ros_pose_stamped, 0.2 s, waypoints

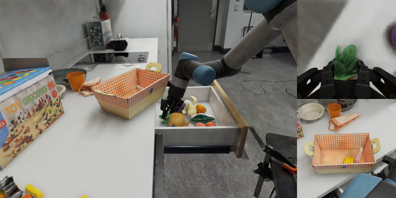R 615 -291 66, 25 25 -93, -47 -81 -35, 36. Camera 379 456 557, 36 -81 -45, -92 -39 -4
pose: {position: {x: 0.6154, y: -0.2912, z: 0.0656}, orientation: {x: -0.948, y: 0.263, z: -0.089, w: 0.158}}
gripper: {position: 0.0364}

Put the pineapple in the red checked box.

pose: {position: {x: 0.6170, y: -0.2928, z: 0.0666}, orientation: {x: -0.948, y: 0.262, z: -0.092, w: 0.156}}
gripper: {position: 0.0003}
